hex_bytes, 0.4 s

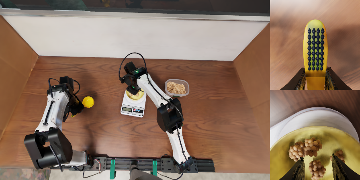R 10 801 403, -8 99 14, 58 -7 81, 31. L -306 768 256, -2 100 0, -66 -1 75, 20. Camera 890, 2 89 45, 100 -2 0

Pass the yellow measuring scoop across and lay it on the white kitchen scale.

7447C050783697181499F5846B17667F87FCCA1FFF
